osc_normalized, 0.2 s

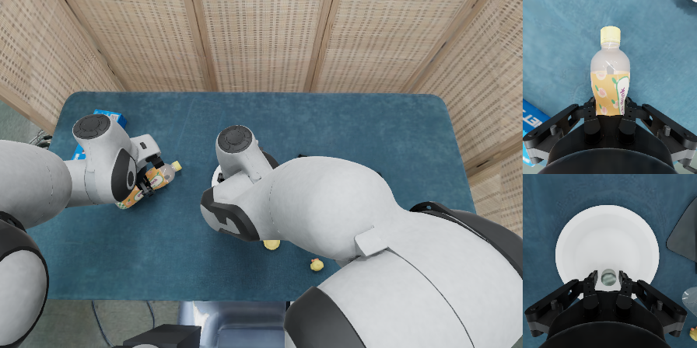R 488 35 22, 0 0 -100, -15 -99 0, 44. L 491 328 29, -3 4 -100, -79 -61 0, 48. Camera 228 -27 844, 36 1 -93, 4 -100 1

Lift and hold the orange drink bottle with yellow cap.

[0.001, 0.002, 0.000, 0.000, 0.000, 0.000, -0.04, 0.000, 0.000, 0.000, 0.003, 0.003, -0.001, 0.81]
